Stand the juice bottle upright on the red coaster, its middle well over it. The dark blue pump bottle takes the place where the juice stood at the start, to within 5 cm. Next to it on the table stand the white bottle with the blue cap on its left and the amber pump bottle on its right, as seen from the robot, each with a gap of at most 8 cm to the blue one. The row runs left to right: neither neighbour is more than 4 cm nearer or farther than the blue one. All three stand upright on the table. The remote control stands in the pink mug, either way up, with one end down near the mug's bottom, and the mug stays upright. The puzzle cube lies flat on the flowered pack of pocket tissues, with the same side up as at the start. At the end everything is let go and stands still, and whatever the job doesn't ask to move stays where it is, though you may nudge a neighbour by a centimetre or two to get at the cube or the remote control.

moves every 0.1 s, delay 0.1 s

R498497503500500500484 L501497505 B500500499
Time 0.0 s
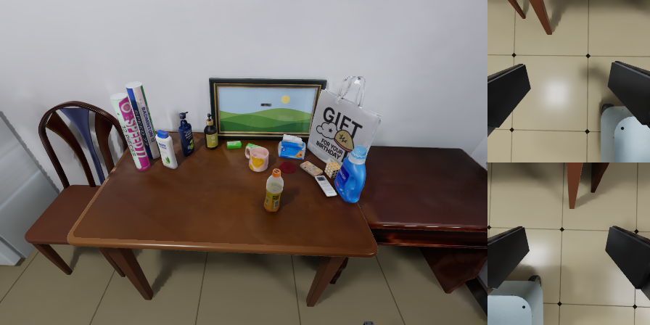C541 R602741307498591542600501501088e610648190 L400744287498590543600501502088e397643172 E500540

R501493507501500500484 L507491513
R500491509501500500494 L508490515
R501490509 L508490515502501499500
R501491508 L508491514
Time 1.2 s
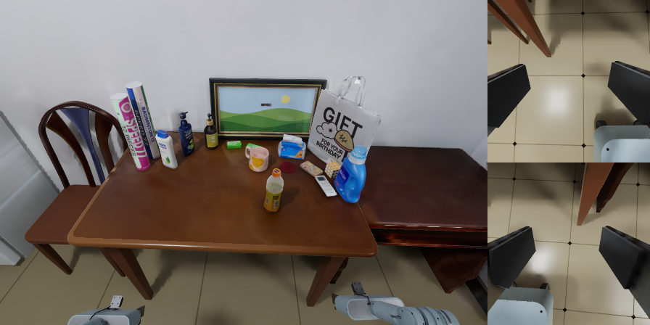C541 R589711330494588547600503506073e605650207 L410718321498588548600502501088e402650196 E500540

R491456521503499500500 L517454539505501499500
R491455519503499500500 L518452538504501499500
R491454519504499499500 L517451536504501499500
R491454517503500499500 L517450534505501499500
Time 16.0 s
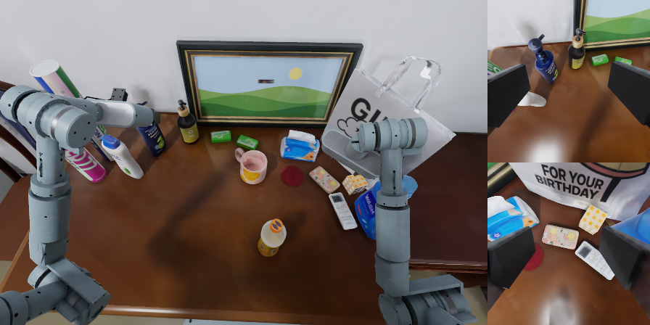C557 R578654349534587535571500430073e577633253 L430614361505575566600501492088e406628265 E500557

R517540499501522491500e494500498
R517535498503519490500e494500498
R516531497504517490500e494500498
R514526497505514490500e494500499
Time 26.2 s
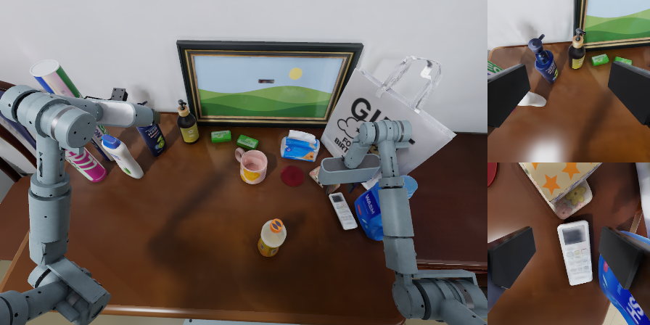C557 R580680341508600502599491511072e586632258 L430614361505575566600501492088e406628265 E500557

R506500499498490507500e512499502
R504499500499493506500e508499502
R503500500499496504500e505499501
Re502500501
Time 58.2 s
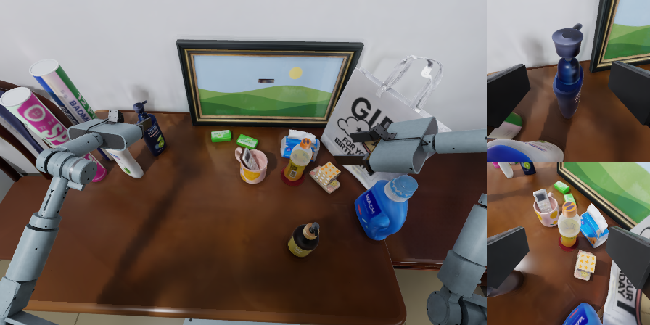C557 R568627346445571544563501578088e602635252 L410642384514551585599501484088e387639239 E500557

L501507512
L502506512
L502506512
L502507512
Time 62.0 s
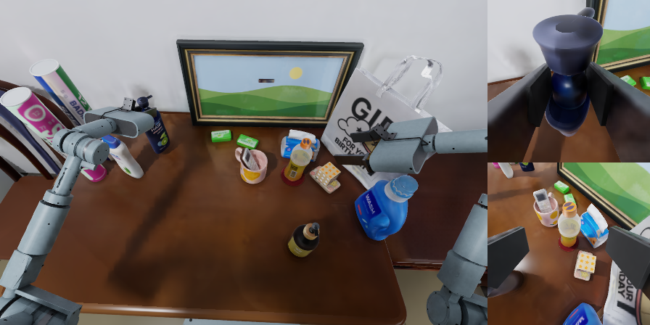C557 R568627346445571544563501578088e602635252 L429641389527554580594502467037e388635249 E500557

L631512431497538501500e502502497
L638511407498543501500e502503497
L633508385499546500500e503503497
L573503429499526499500e502502498
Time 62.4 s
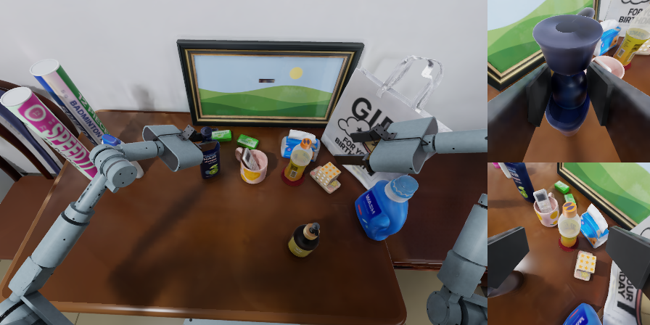C557 R568627346445571544563501578088e602635252 L486645352568556547557501418037e389636248 E500557

L562501423499525498500e502502498
L576498389502537498500e503502497
L572494376499537495500e504503496
L546494402500528496500e503502496
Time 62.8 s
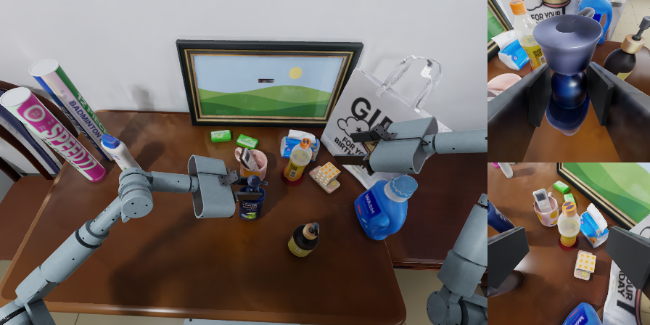C557 R568627346445571544563501577088e602635252 L514645312584553512515500401037e390637247 E500557

L524495441500516497500e502501498
L508498478500506499500e501500499
L501499496
hold
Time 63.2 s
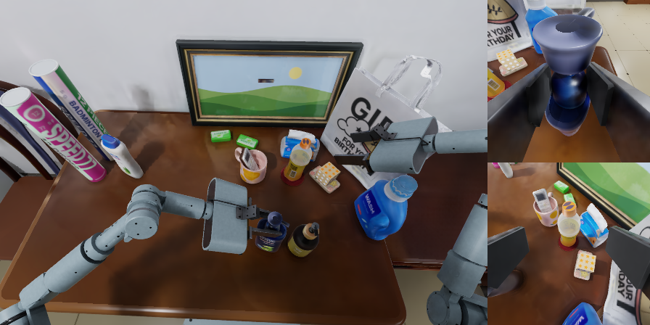C557 R568627346445571544563501577088e602635252 L520644297586551500500499400037e390638246 E500557

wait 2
L500506500
L500511500
L500512500
L500510500
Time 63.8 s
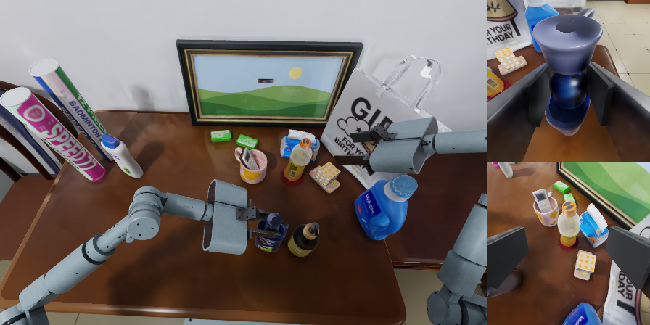C557 R568627346445571544563501577088e602635252 L520647297586551500500499400037e390638245 E500557

L500507500
L500506499e504503494
L500503499500500500521e504503495
L501500500500500500521
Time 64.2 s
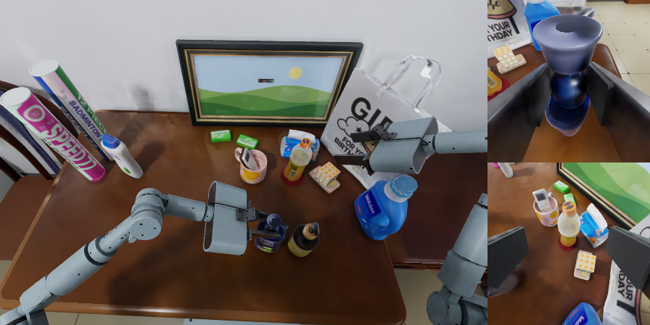C557 R568627346445571544563501577088e602635252 L521648297586551500500499400048e390639244 E500557

L500500500500500500510
hold
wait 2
L500494500
L500488500
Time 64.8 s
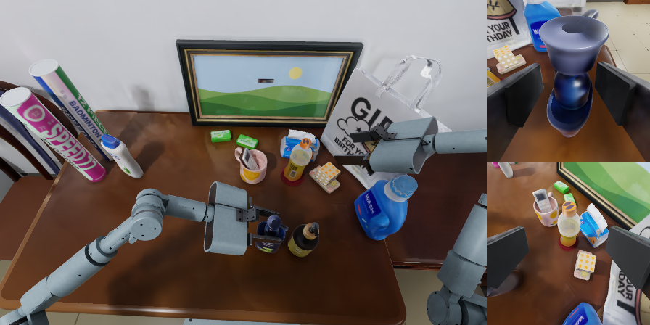C557 R568627346445571544563501577088e602635252 L521648297586550500500499400058e391639244 E500557

L500474500
L499463501
L499454501501500500530
L500451501501500500530
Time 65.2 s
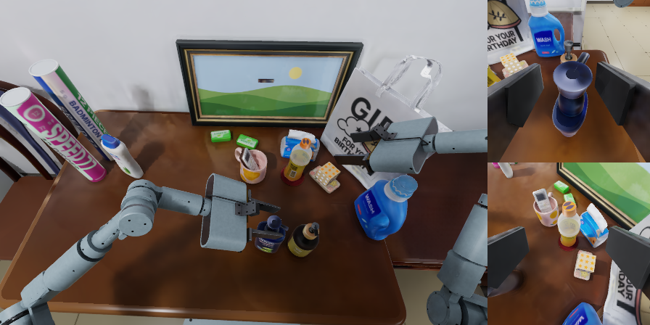C557 R568627346445571544563501577088e602635252 L520636297586551500501499400066e392637248 E500557

L501459501501500499514
L500469501
L500485501
L500496500
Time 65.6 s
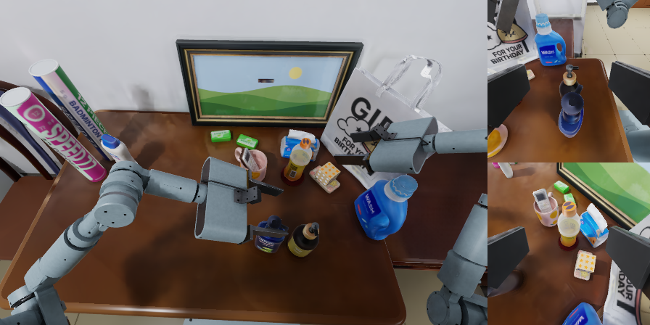C557 R568627346445571544563501577088e602635252 L520621298586551501501500400088e396634255 E500557

hold
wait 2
L498503504501500502500e500499502
L491511516505500505500e499497505
L482521533510500510500e498495509
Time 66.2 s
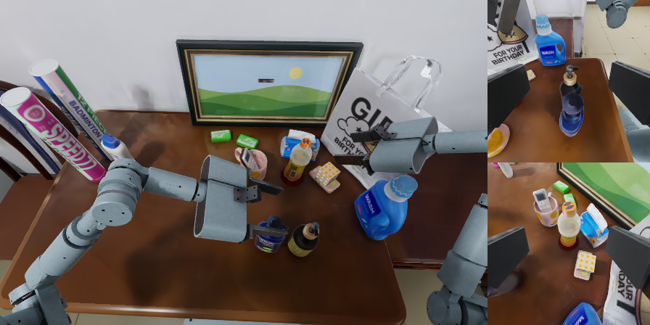C557 R568627346445571544563501577088e602635252 L519622299585552501500501400088e396633257 E500557

L470530548513499515500e497492513
L458534560516499519500e495490516
L444536568517500523500e494488518
L431534573517501526500e494486520
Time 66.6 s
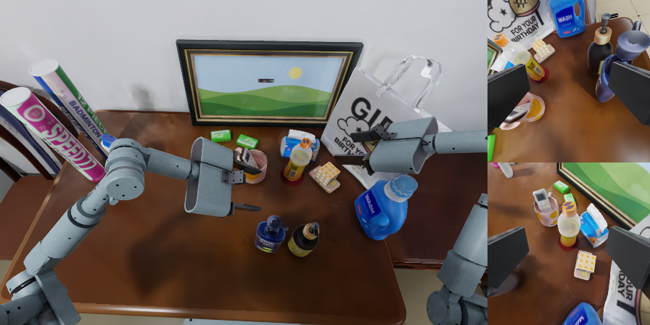C557 R568627346445571544563501577088e602635252 L504635320570570514497522402088e394630262 E500557

L419529574515502528500e494484521
L408522570512503530500e493482523
L401514562508503531500e493480523
L398506552504503530500e494480522
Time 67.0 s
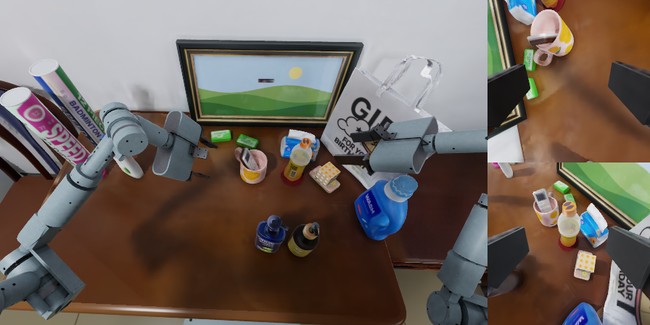C557 R568627346445571544563501577088e602635252 L468647349536589527478536409088e392623271 E500557

L399499541500503528500e494480521
L403493529497503525500e494480519
L411488519494503522500e494481517
L422486510492502519500e495482516
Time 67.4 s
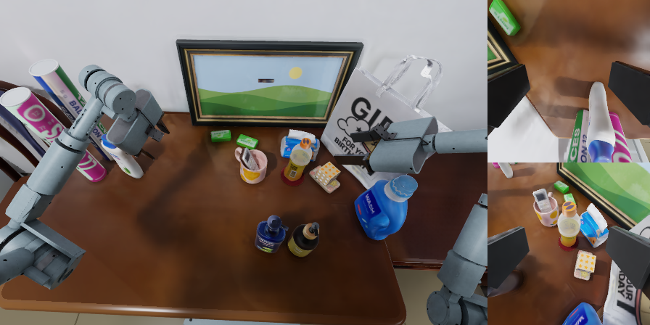C557 R568627346445571544563501577088e602635252 L426647363499597524460522411088e389615279 E500557

L434485503492502515500e496484513
L449486499493502511500e496488509
L464489498494501508500e498491507
L479493499496500504500e499494505
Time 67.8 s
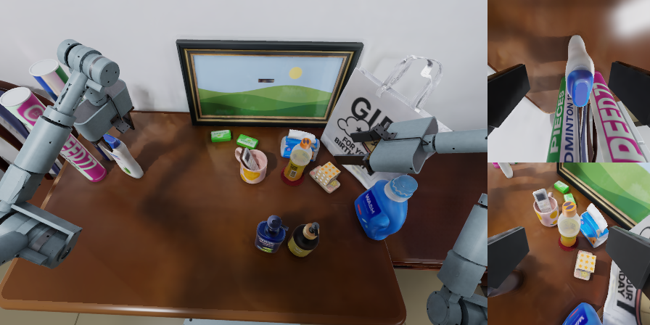C557 R568627346445571544563501577088e602635252 L398641364478597512454501411088e388609284 E500557

L492497500e499498502
hold
hold
hold
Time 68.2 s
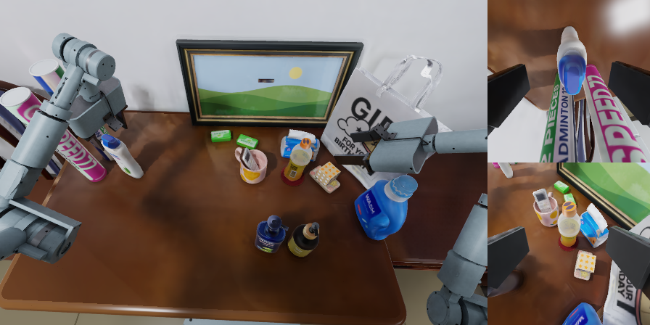C557 R568627346445571544563501577088e602635252 L396640364478597511455499411088e387608285 E500557

hold
L498505500
L495510500500501500500
L493513500
L493513500500501501500
L495513500500501501494
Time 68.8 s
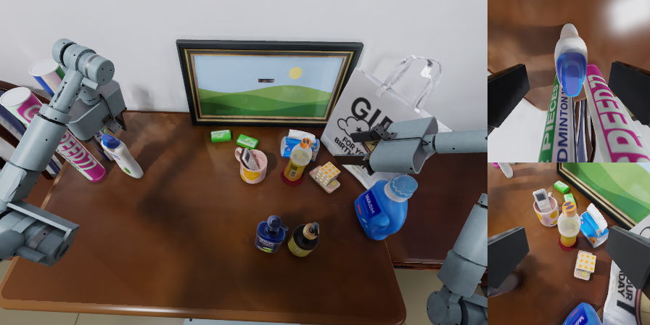C557 R568627346445571544563501577088e602635252 L394644364477597511454499411088e386610283 E500557

L495514500500501500494e503508493
L496514501500500500492e504508494
L497514501500500500494
L497513501
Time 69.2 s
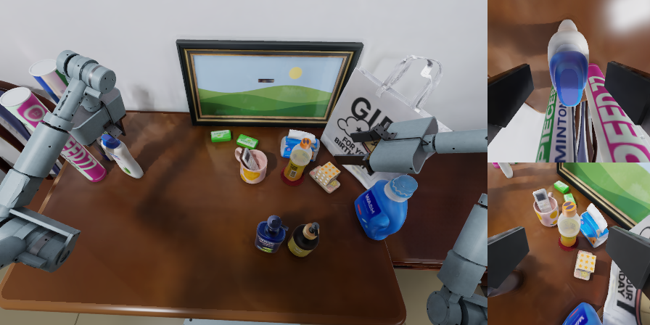C557 R568627346445571544563501577088e602635252 L392650365477597512453500412078e386612281 E500557

L497514501
L497513501
L497511500
L498508500
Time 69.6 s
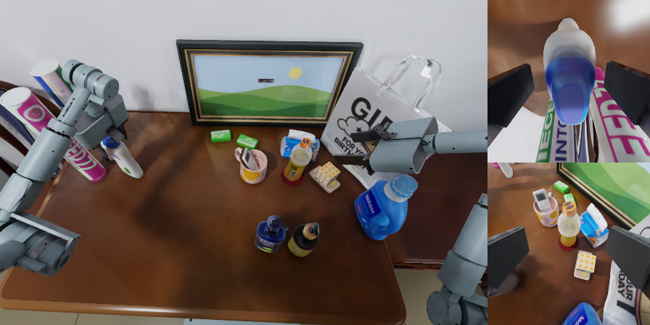C557 R568627346445571544563501577088e602635252 L391655365477597512453500412078e386614280 E500557

L498506500e506504498
L499504500500500500494e506503498
L501502500500500499494
L500500500500500500487
